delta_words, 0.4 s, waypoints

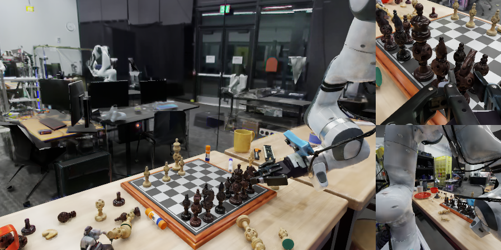R 218 339 682, -94 33 1, 1 0 100, 25. Camera 412, 1 24 97, 100 -3 0

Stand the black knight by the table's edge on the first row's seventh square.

R near 1 tipaway 0 open 15
